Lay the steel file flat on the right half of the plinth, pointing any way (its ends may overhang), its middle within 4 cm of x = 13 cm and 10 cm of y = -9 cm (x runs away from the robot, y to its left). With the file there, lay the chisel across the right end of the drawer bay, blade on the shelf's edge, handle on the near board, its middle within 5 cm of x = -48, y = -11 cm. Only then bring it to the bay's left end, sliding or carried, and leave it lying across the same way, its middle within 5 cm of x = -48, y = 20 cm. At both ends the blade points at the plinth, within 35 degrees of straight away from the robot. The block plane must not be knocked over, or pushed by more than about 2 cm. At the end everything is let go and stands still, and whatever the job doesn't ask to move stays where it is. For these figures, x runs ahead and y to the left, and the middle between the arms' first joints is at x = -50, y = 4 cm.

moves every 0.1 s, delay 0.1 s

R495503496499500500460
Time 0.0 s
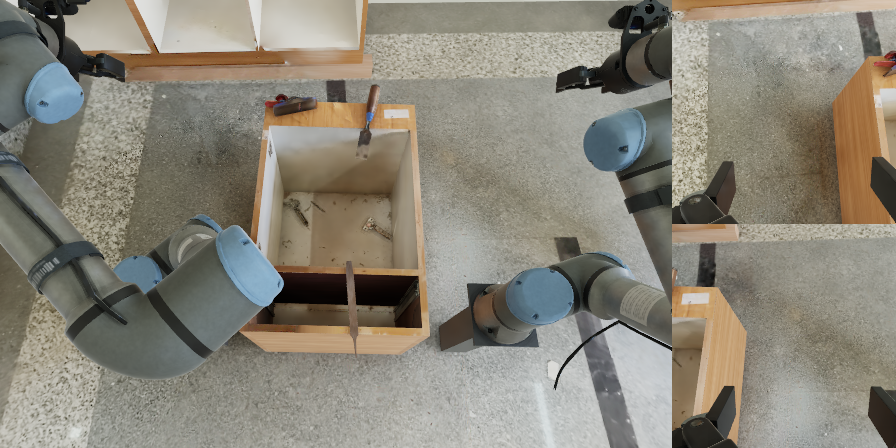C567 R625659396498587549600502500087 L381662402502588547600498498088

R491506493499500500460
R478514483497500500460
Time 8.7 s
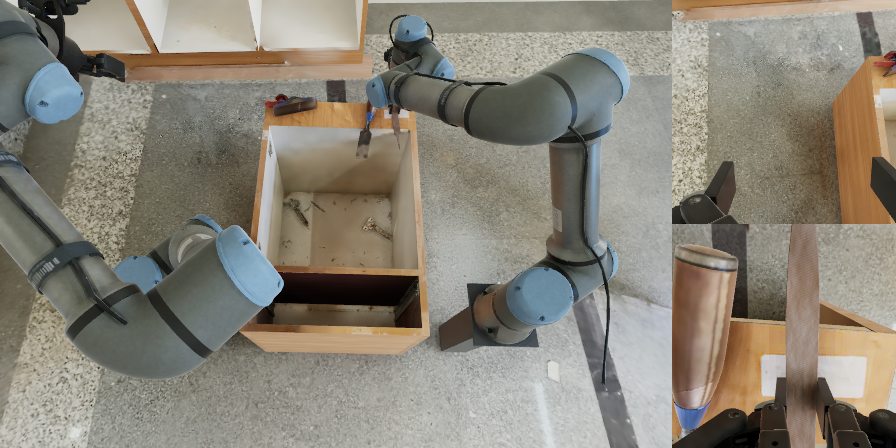C567 R550762464500600500600500504021 L381662402502588547600498498088

R501502499
hold
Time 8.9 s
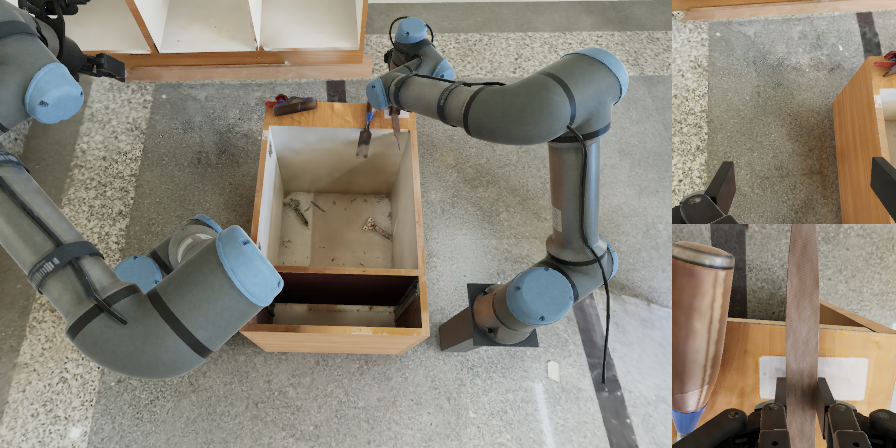C567 R551763463500600499600500504021 L381662402502588547600498498088

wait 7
R500501500
R500502500
R500502500
R500502500
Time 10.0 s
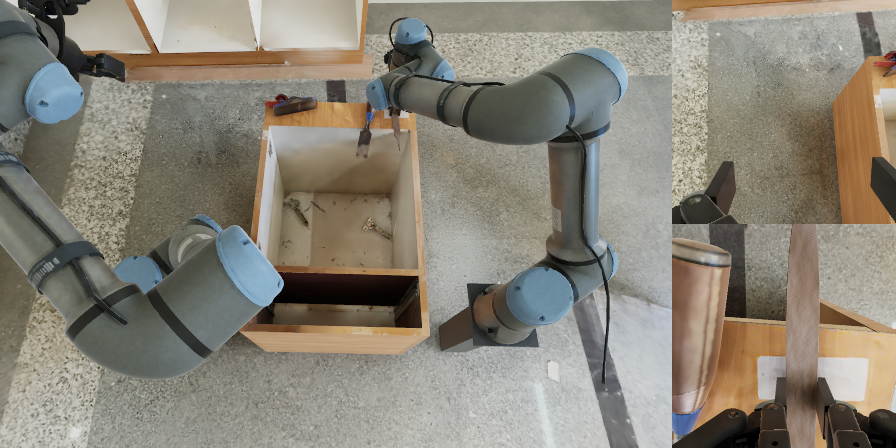C567 R551763463501600499600500504021 L381662402502588547600498498088

hold
R500502500
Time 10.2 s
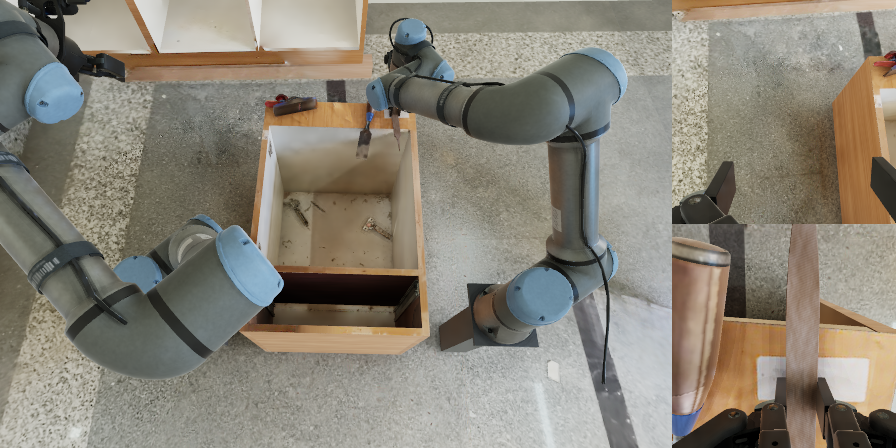C567 R551763463501600499600500504021 L381662402502588547600498498088

hold
R499502501
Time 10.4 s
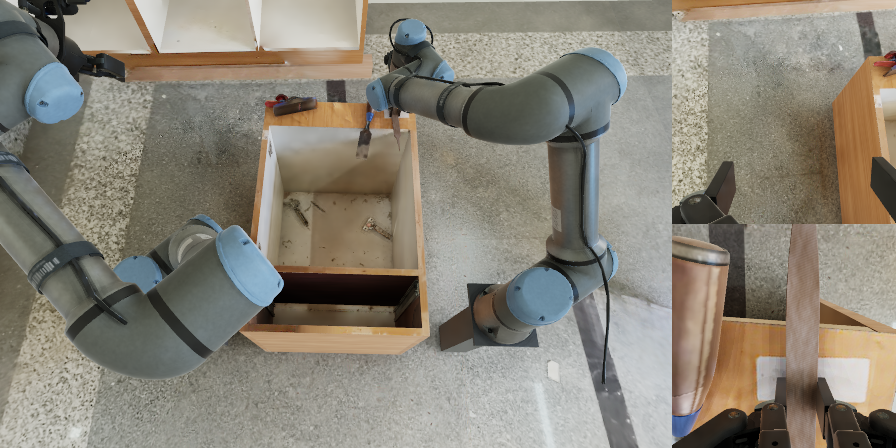C567 R551764463501600499600500504021 L381662402502588547600498498088

hold
R499501501
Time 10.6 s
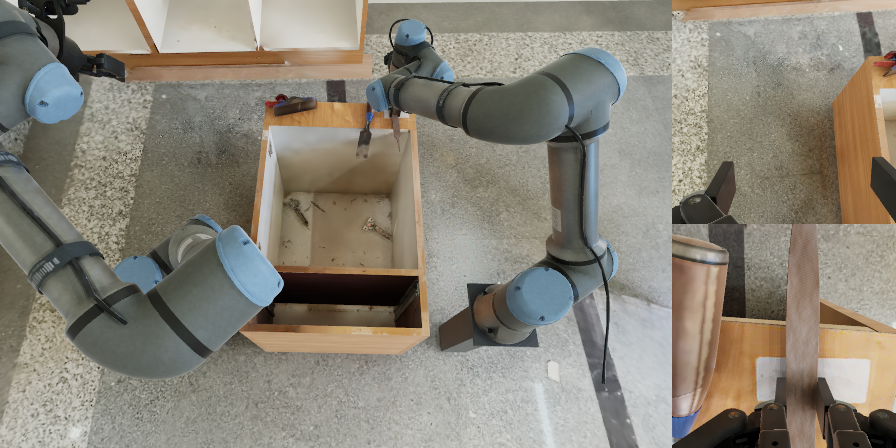C567 R551764463501600499600499504021 L381662402502588547600498498088

R499500501
R499501501
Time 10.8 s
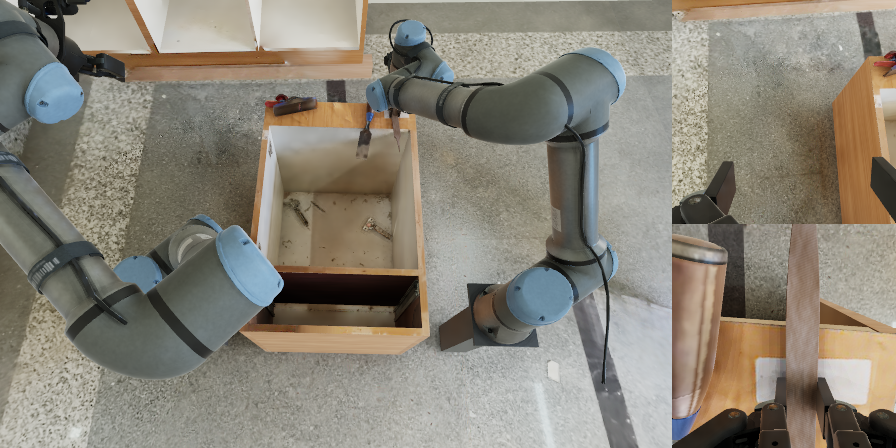C567 R551764463501600499600499504021 L381662402502588547600498498088

hold
R500500500
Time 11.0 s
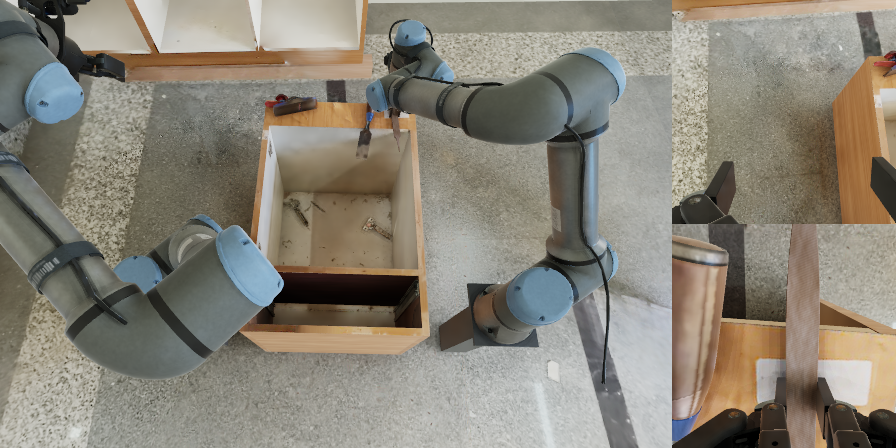C567 R551764463500600499600500504021 L381662402502588547600498498088

hold
R500499500
R500498500
R500497500
R500496500
R500495501
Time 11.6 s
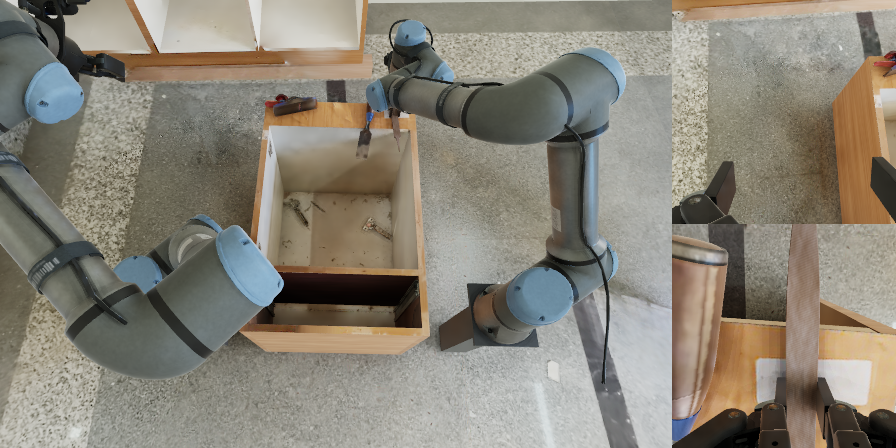C567 R551764463501600499600499504021 L381662402502588547600498498088

R499496501
R499496502
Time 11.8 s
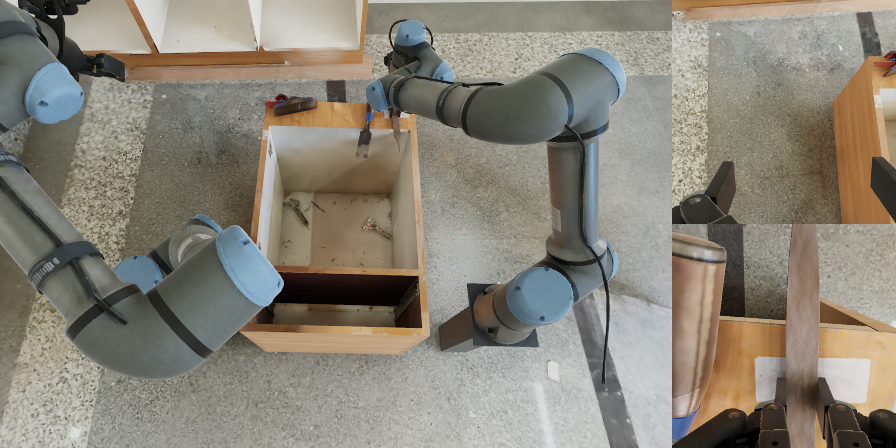C567 R551764463501600499600499504021 L381662402502588547600498498088

R499496501501500500520
R499496501501500500520
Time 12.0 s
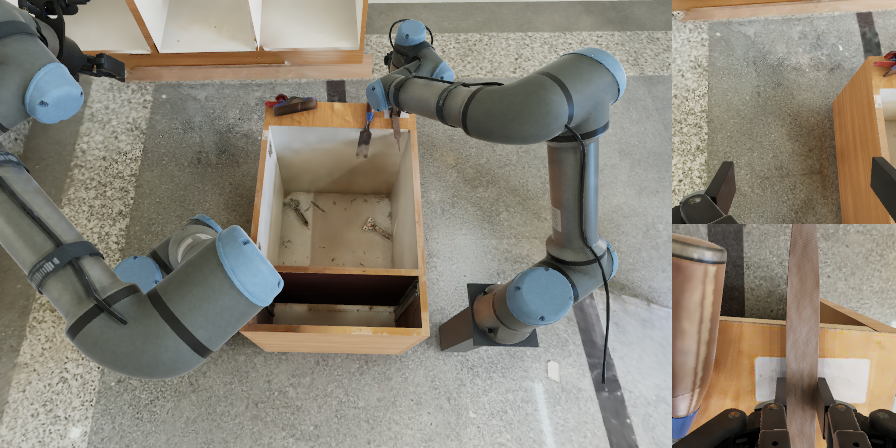C567 R551764463501600499600499504021 L381662402502588547600498498088

R499490501500500500520
R499485500500500500513
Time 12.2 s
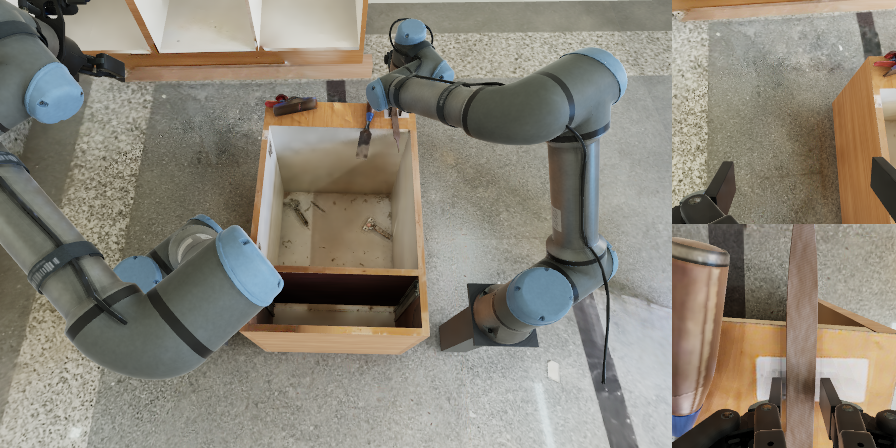C567 R551763463501600499600499504040 L381662402502588547600498498088

R497466500497503500500
R496452500495506500500
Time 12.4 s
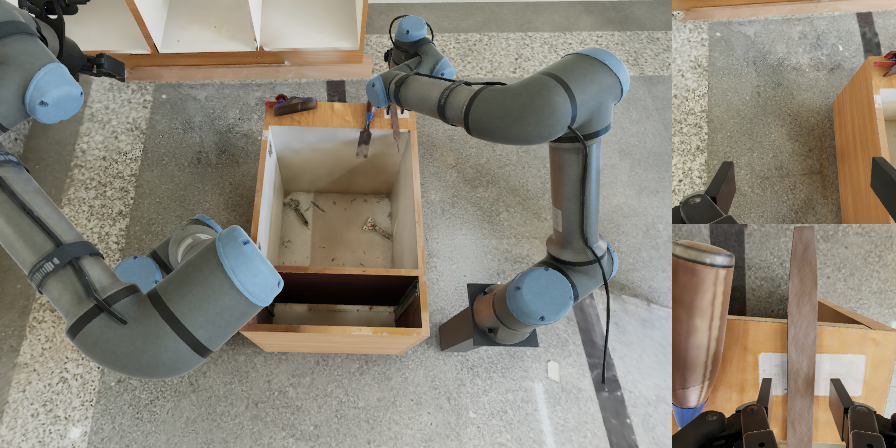C567 R551759463501600499600499504041 L381662402502588547600498498088

R478445502490512501519
R463448503487515501519
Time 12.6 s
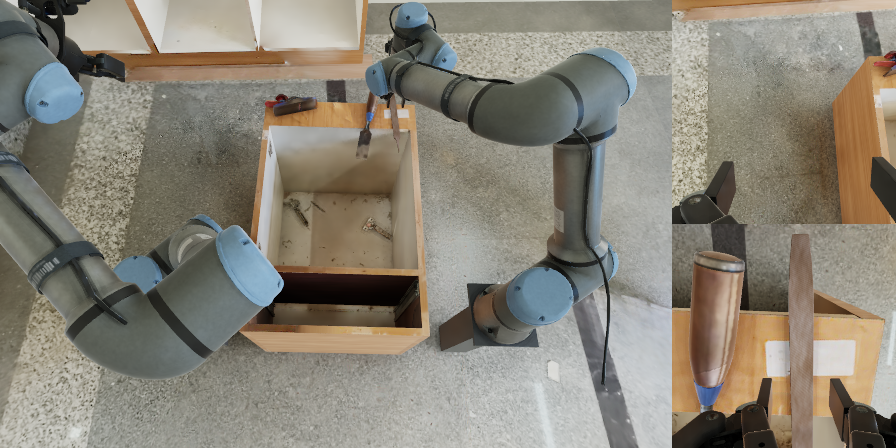C567 R549748463500600493600500498041 L381662402502588547600498498088

R452468504486515502519
R454488502488512501508
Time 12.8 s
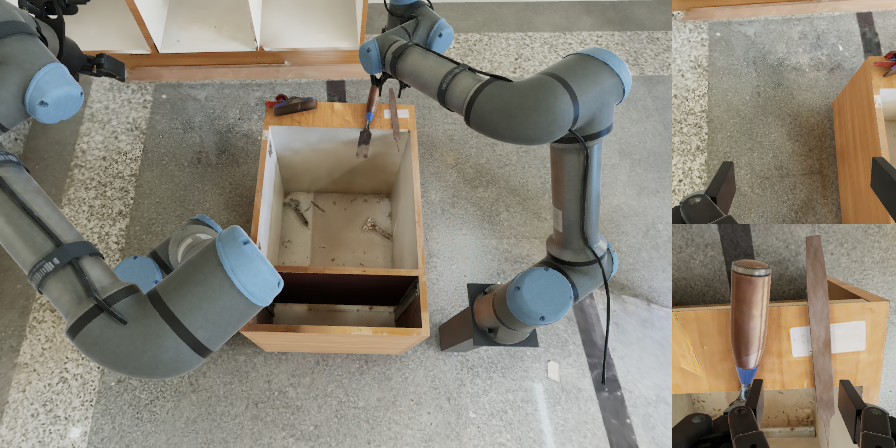C567 R539739464498599484599500487060 L381662402502588547600498498088

R466502502492508501500
R476502501495506500500
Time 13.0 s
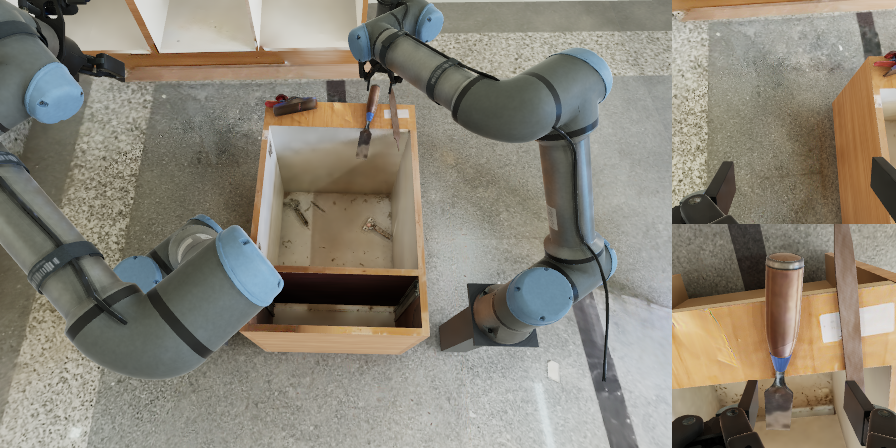C567 R532739465496598479598500481060 L381662402502588547600498498088

R490502500498503500500
R496502500
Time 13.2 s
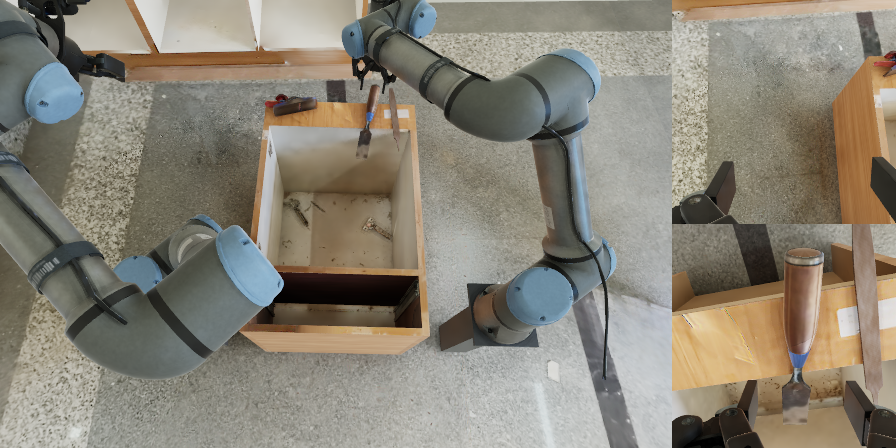C567 R530739465495597477598500479061 L381662402502588547600498498088

R500502500
hold
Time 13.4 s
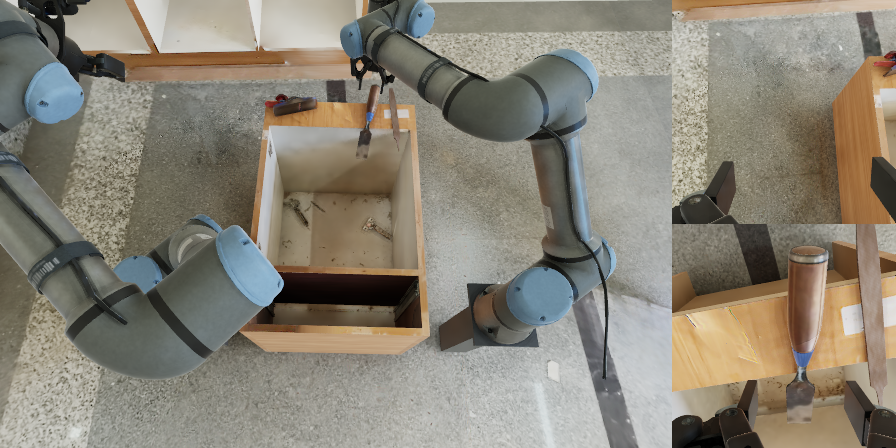C567 R529740465495597477598500478061 L381662402502588547600498498088

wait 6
R501505500
R503510501
R505523502
R507533503499500500500
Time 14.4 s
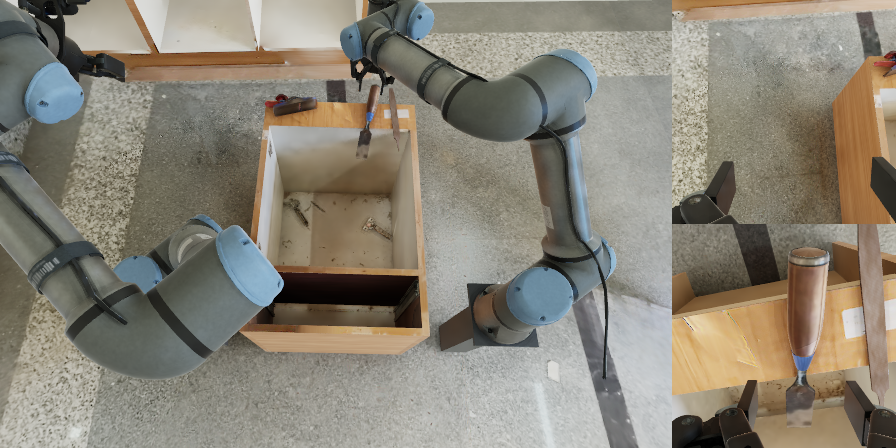C567 R530743466495597477598500479061 L381662402502588547600498498088

R506540503
R505540502
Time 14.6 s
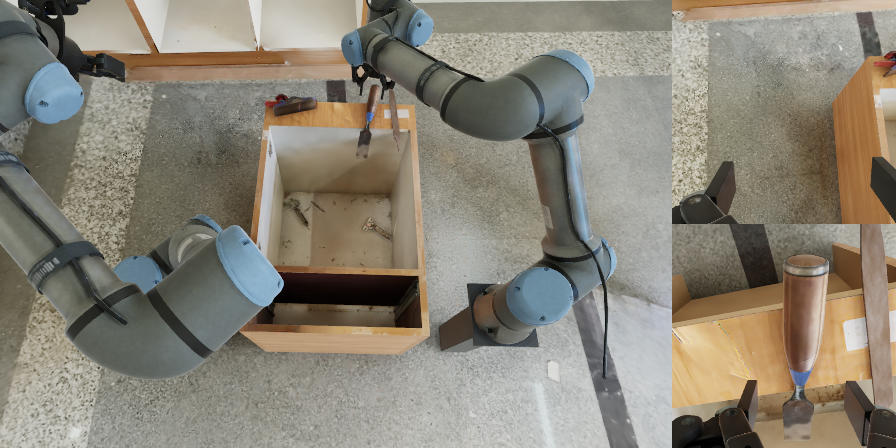C567 R531750466495597477598500479061 L381662402502588547600498498088

R503535500
R502530500
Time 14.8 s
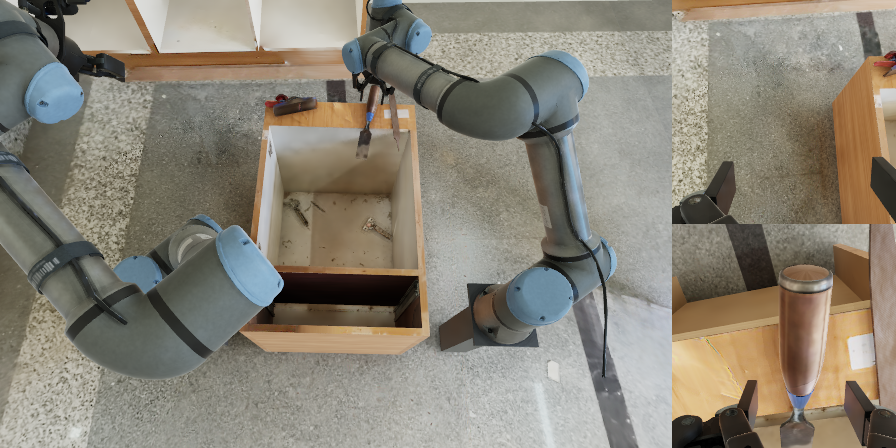C567 R532757467495597476598500479061 L381662402502588547600498498088

R501520500
R501514500
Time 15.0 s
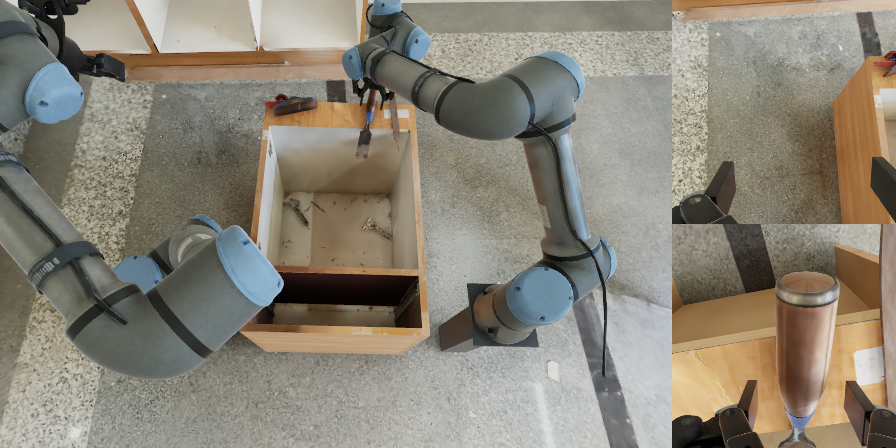C567 R532761467495597476598500479061 L381662402502588547600498498088

R501506499499500500460
R501503499499500500460
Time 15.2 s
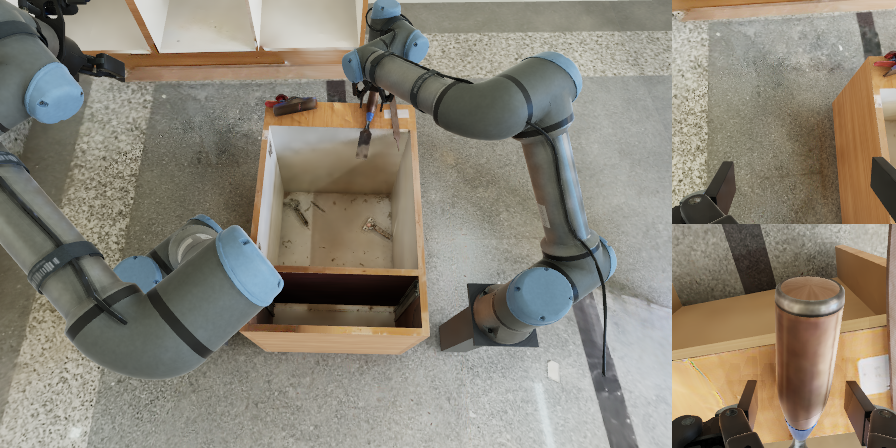C567 R532762467495597476598500479060 L381662402502588547600498498088

R501500499500500500460
R500500500500500500460
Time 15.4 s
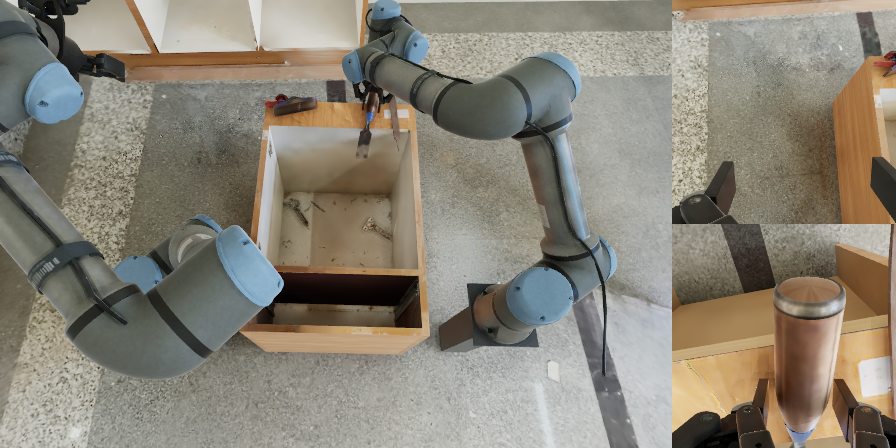C567 R532763466495597476598500479034 L381662402502588547600498498088

R500500500500500500466
R500499500500500500466
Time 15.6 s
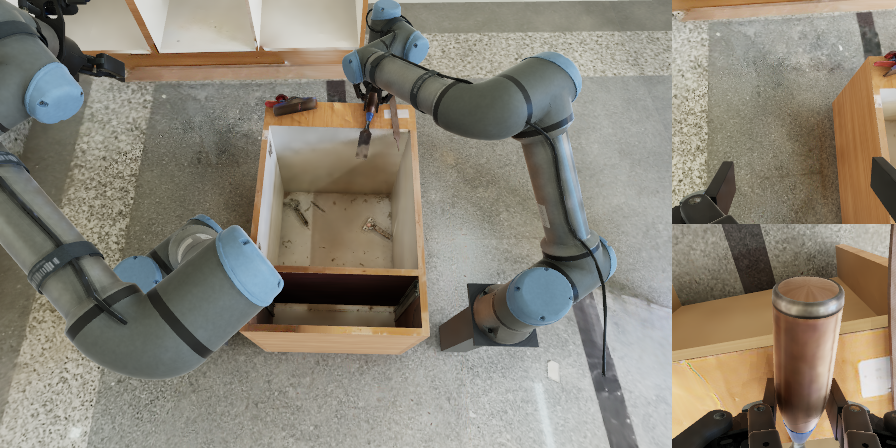C567 R532763467495597476598500479034 L381662402502588547600498498088

R500499500500500500466
R500493500
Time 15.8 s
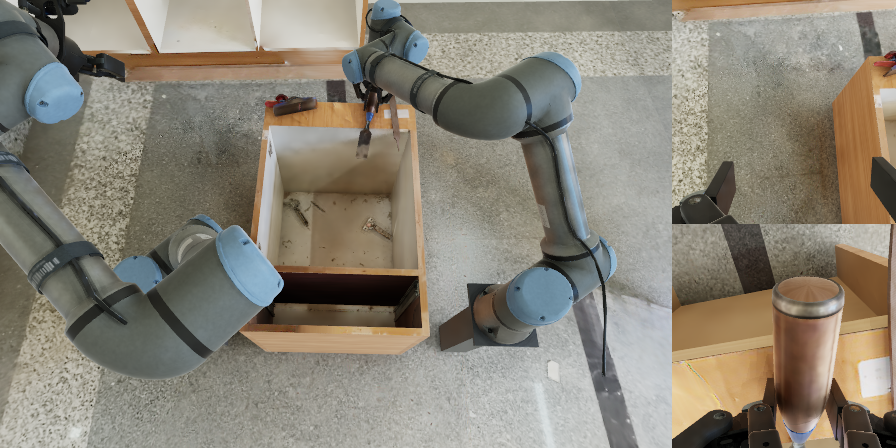C567 R532763467495597476598500479035 L381662402502588547600498498088

R500486500
R500467497
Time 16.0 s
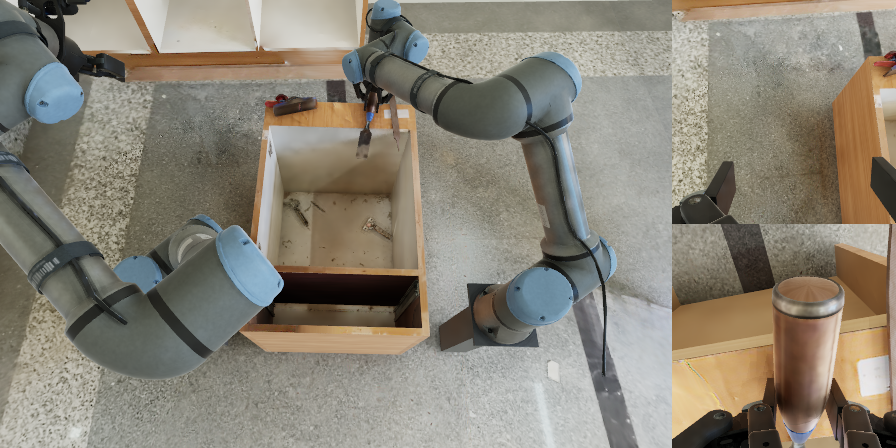C567 R532761466495597476598499479034 L381662402502588547600498498088

R500451495
R501446477500488501490
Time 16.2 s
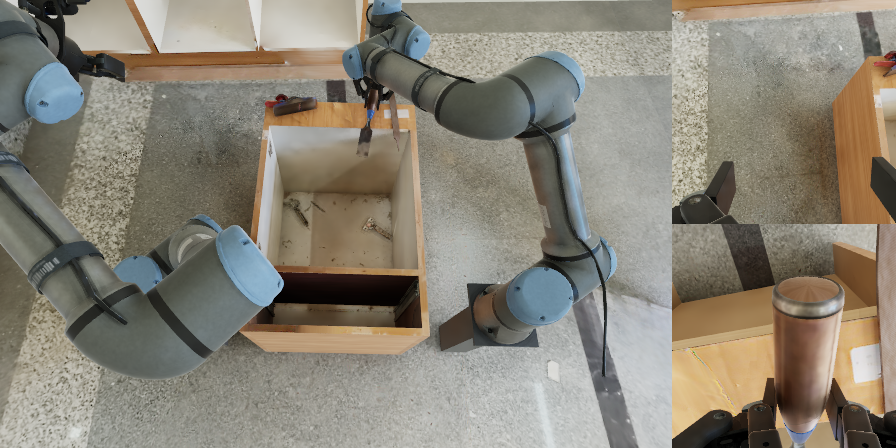C567 R532754465495597476598499479034 L381662402502588547600498498088

R502451462500476501490
R503469443499465501490
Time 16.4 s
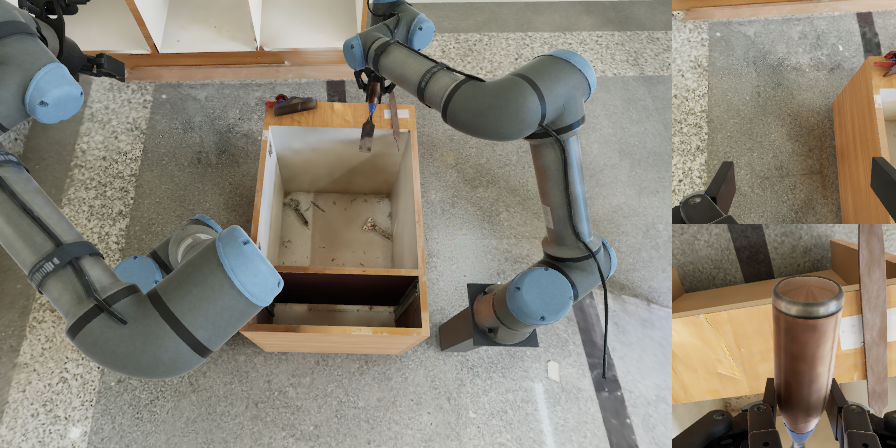C567 R532745459498597475600500492035 L381662402502588547600498498088

R504484438499462500490
R505497433499460500490
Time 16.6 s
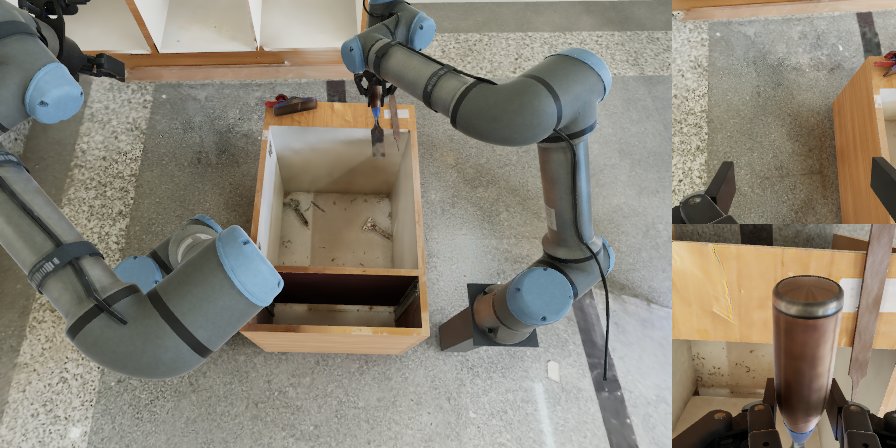C567 R533742448504597474599500515035 L381662402502588547600498498088

R505498435499460500490
R505499434499461500490
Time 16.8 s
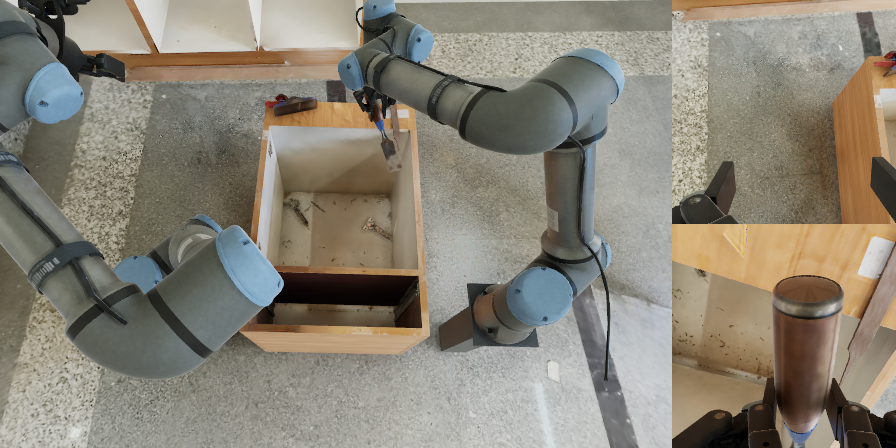C567 R534742436510596475592500540035 L381662402502588547600498498088

R504499435499461499490
R504500435500461499490
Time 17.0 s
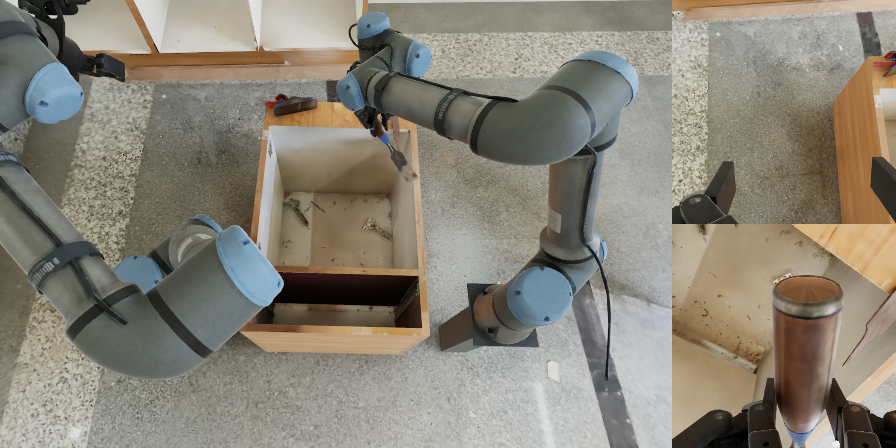C567 R535742423517596478579500561035 L381662402502588547600498498088

R504500435500460499490
R504500434499460500490
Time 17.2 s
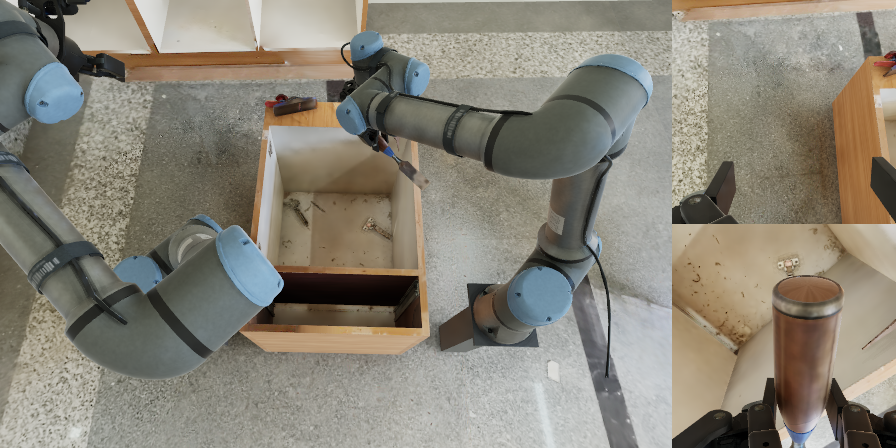C567 R536742411522596483561500579035 L381662402502588547600498498088

R504500435499460499490
R504500435500461499490
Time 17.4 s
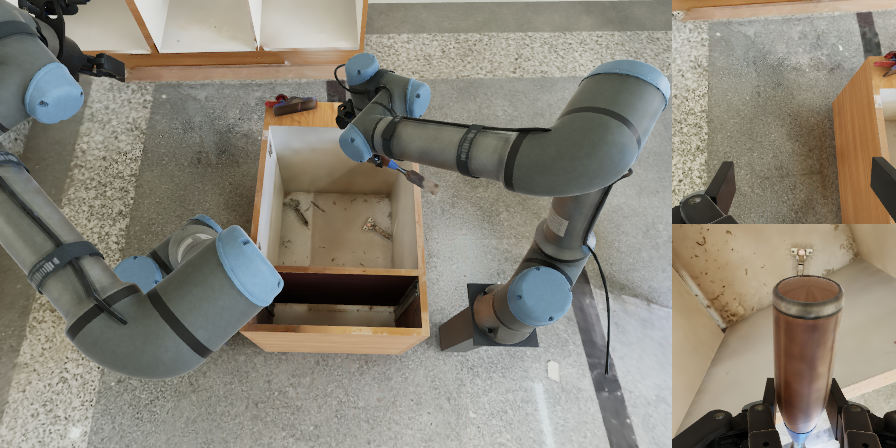C567 R536742399526596488539501592035 L381662402502588547600498498088

R504500435500460499490
R504500435500460499490
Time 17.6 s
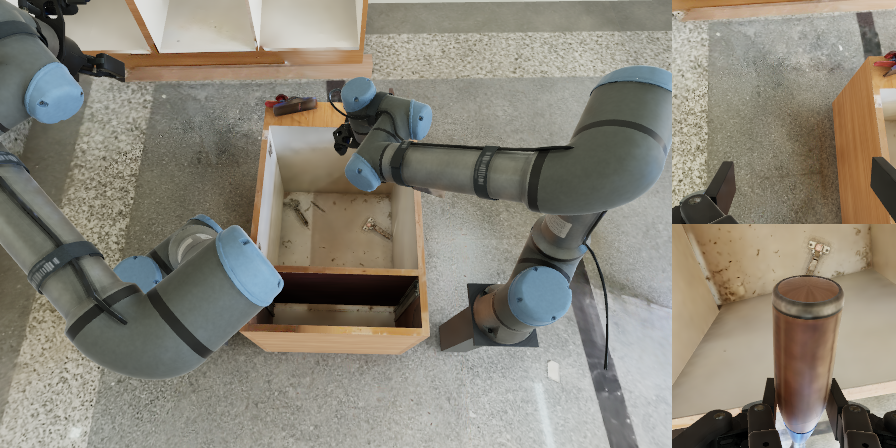C567 R537743387529595495515500599035 L381662402502588547600498498088

R503501435500460499490
R503501435500461499490
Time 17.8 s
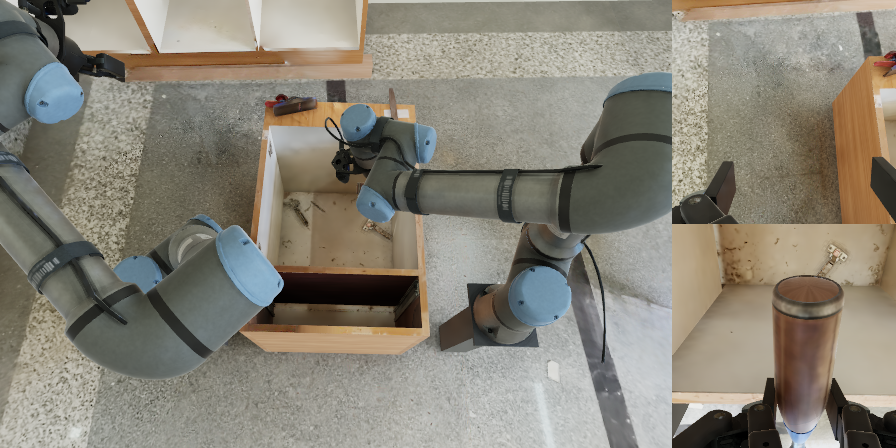C567 R538743375530595503489500599035 L381662402502588547600498498088

R503501435500461499490
R503501436501461499490
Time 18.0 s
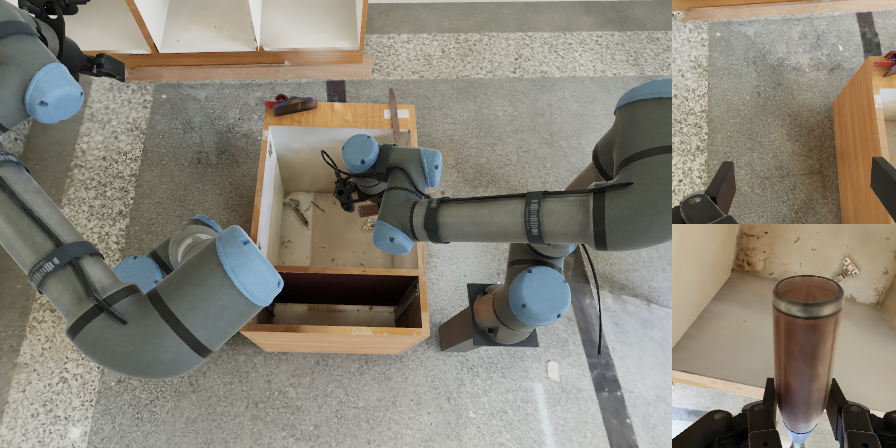C567 R538743363530595510465501594035 L381662402502588547600498498088

R503501435501460500490
R503501435501460500490
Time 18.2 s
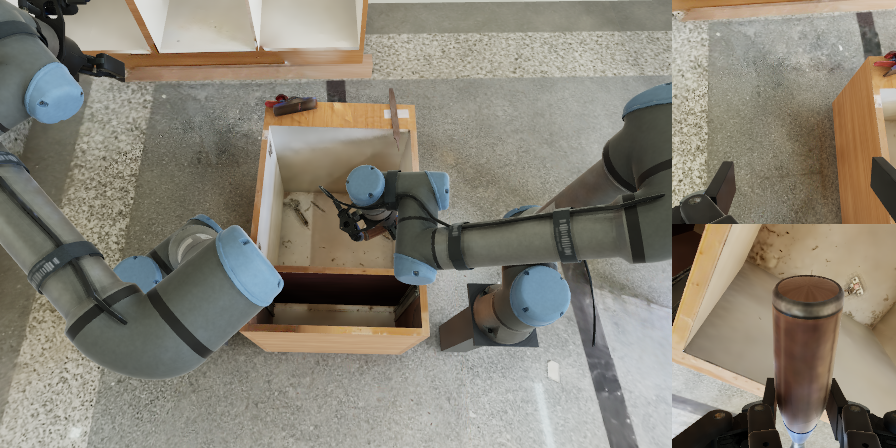C567 R539744351526595518443500582035 L381662402502588547600498498088

R503501434500460499490
R503501434501461499490
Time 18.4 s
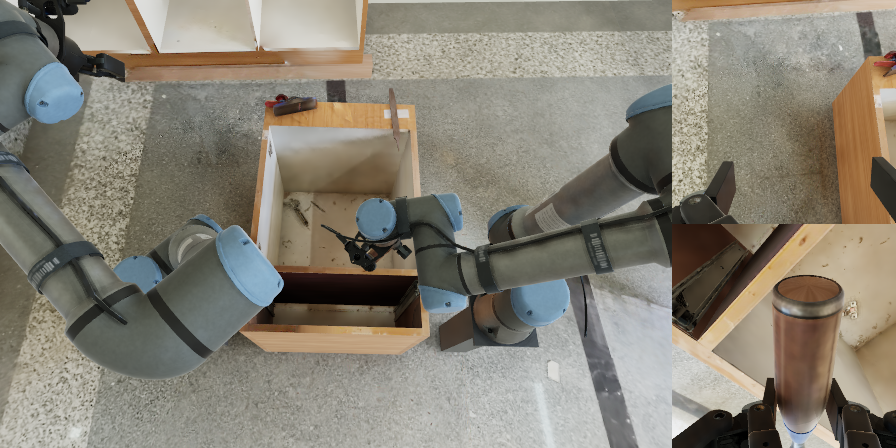C567 R539744339521595525424500565035 L381662402502588547600498498088

R503501434501461499490
R503502435501460500490
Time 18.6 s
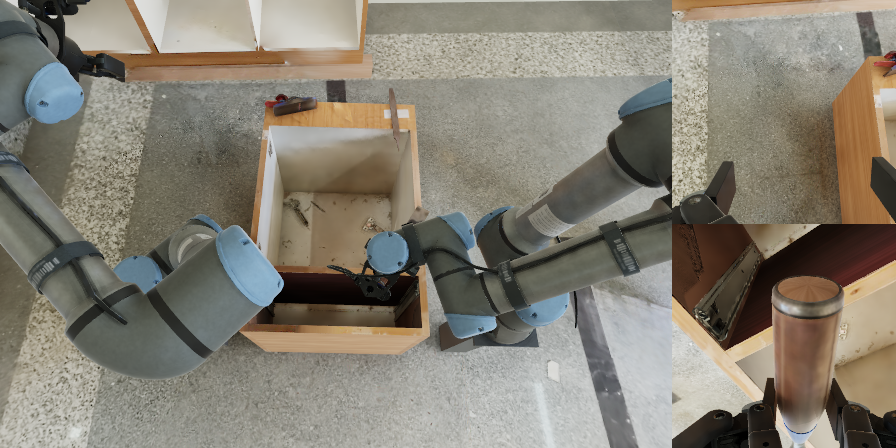C567 R540744327515594530410500544035 L381662402502588547600498498088

R503504435501460500490
R503514437501471500490
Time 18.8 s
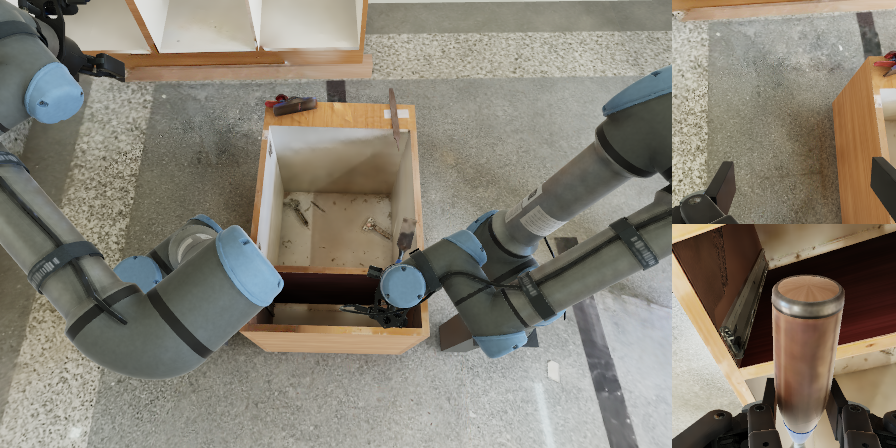C567 R540745315507594533402500519035 L381662402502588547600498498088

R503523439501481500490
R502534459500493500490
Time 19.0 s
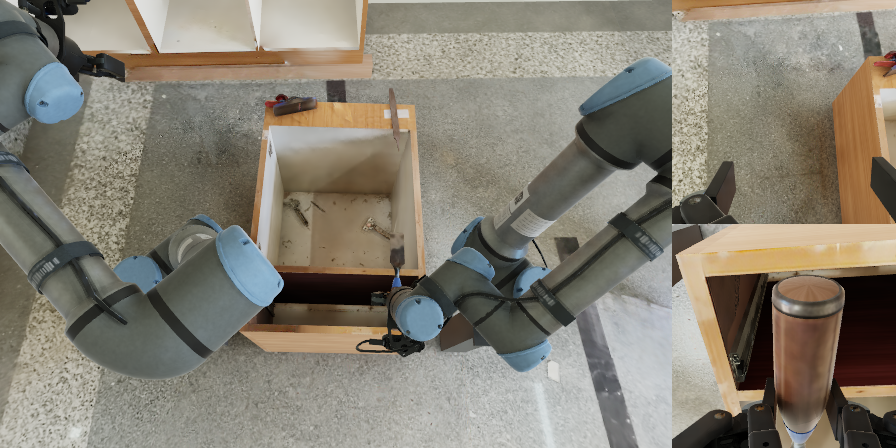C567 R540749304502594534400500506035 L381662402502588547600498498088

R502539477500497500490
R501532494
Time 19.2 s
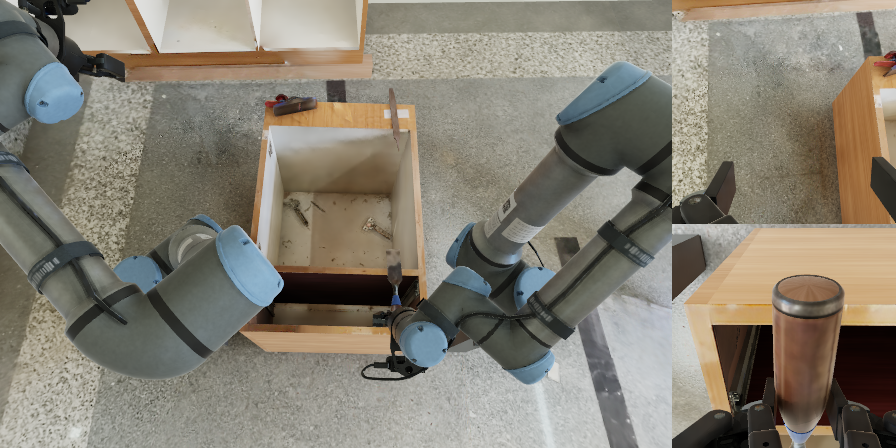C567 R541756299501594534400500503035 L381662402502588547600498498088

R501522497
R500509499
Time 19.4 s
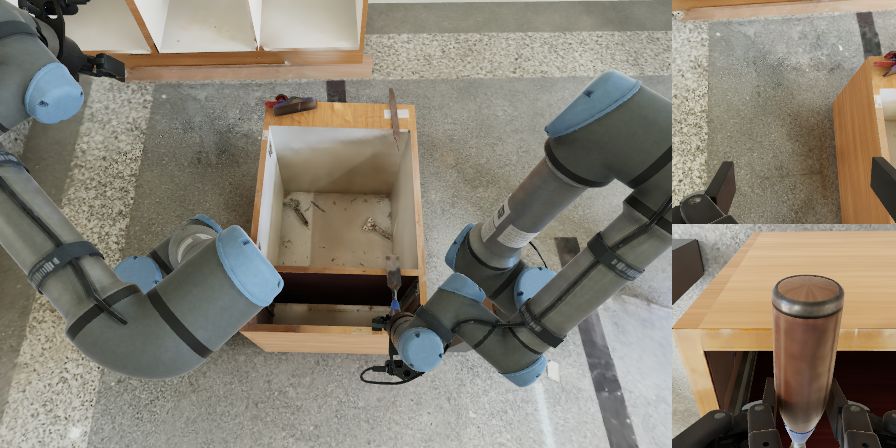C567 R541760298501594534400500503035 L381662402502588547600498498088

R500504500
hold
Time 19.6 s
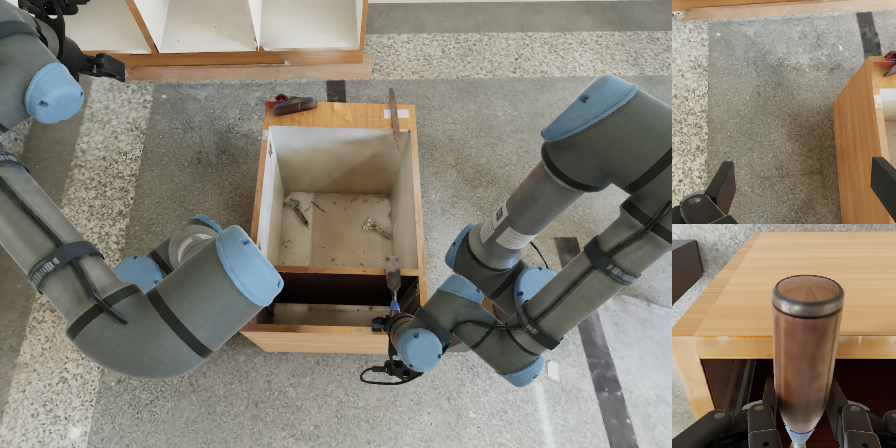C567 R541762298501594534400500503035 L381662402502588547600498498088

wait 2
R500500500
R500501500
R500502500
R500502500
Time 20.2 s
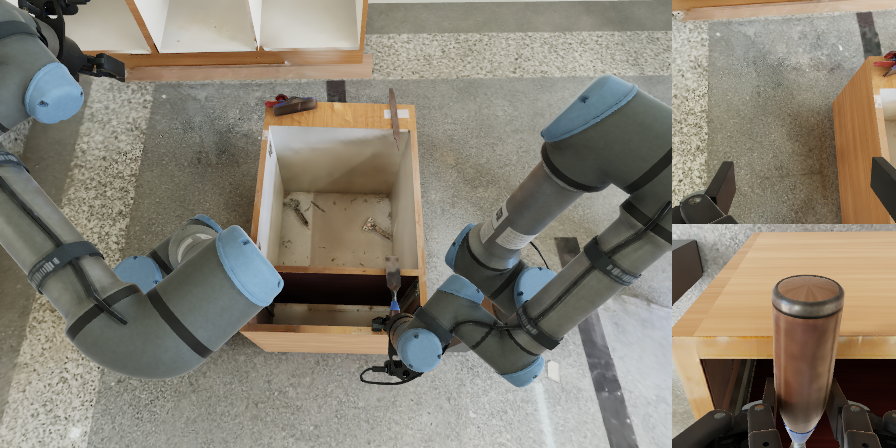C567 R541762298501594534400500503035 L381662402502588547600498498088

R500502500
R500502500
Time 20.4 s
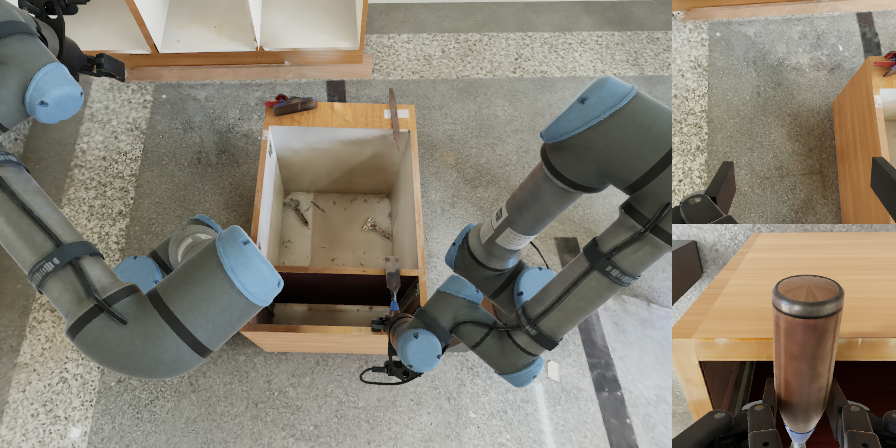C567 R541762298501594534400500503035 L381662402502588547600498498088

R501502500
R501502500
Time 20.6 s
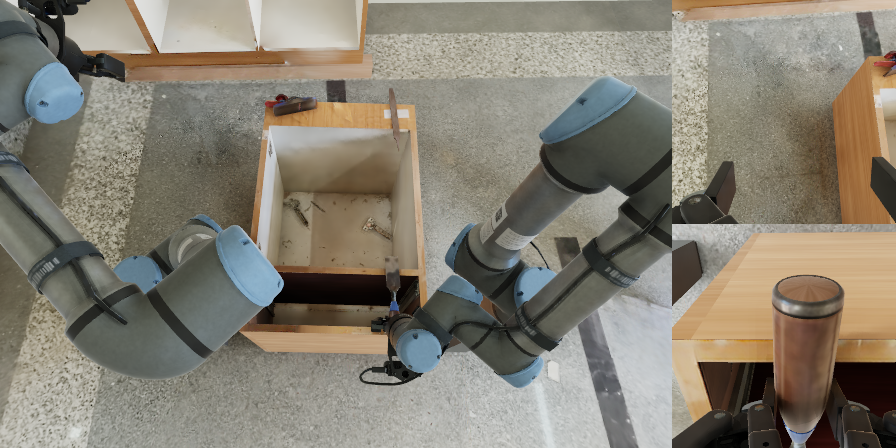C567 R541762298501594534400500503035 L381662402502588547600498498088

R501502500
R500502500
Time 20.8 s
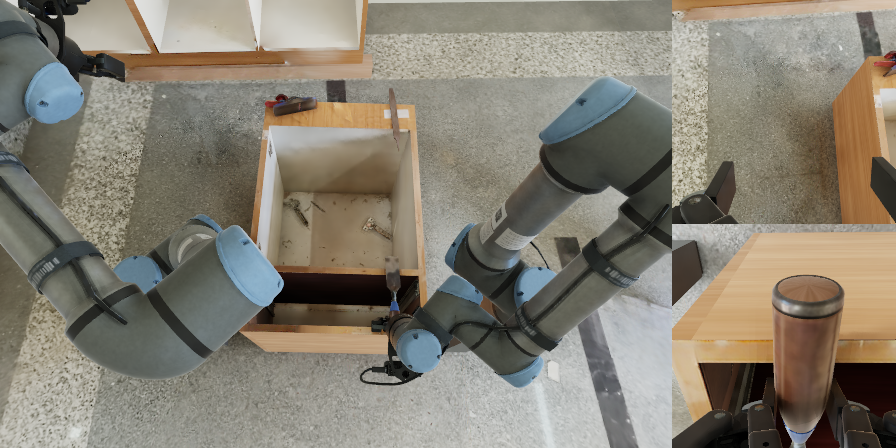C567 R541763298501594534400500503035 L381662402502588547600498498088

R500502501
R500500500
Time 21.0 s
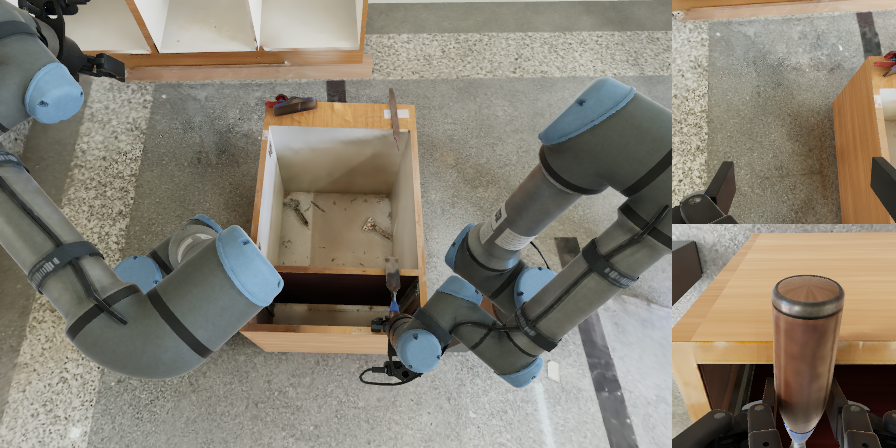C567 R541763298501594534400500503035 L381662402502588547600498498088

hold
R499501499
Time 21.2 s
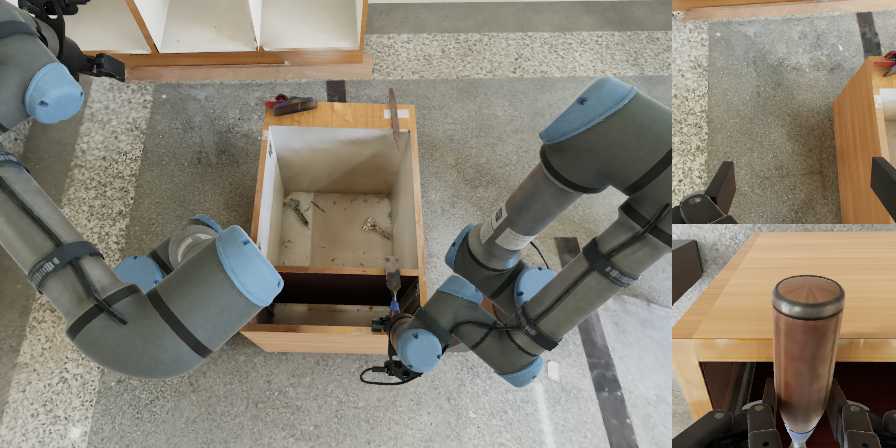C567 R541763298501594534400500503035 L381662402502588547600498498088

hold
hold
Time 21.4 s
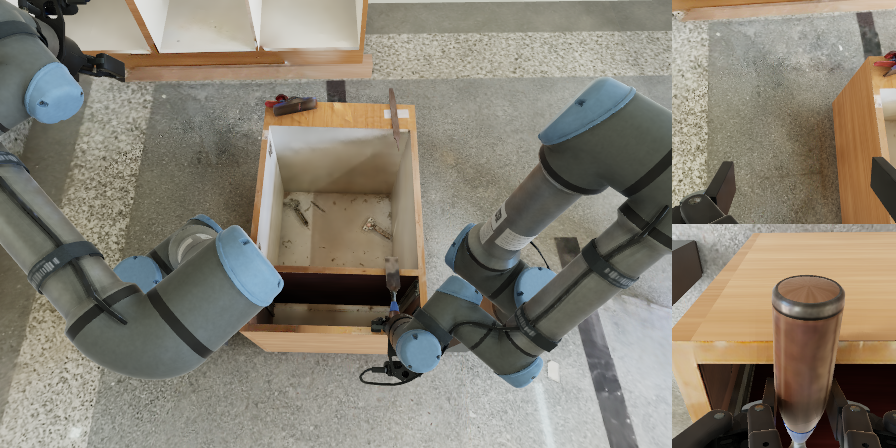C567 R541763298501594534400500503035 L381662402502588547600498498088

R500500500500500500518
R500500500500500500518
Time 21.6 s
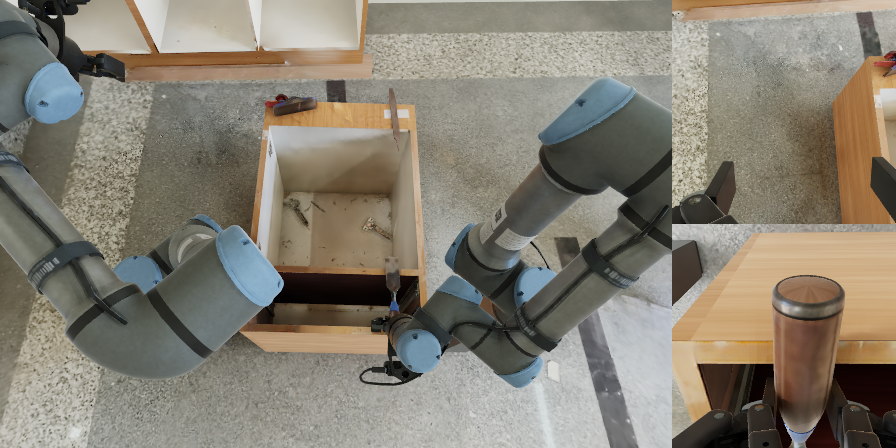C567 R541763298501594534400500503035 L381662402502588547600498498088

R500500500500500500518
R500500500500500500513
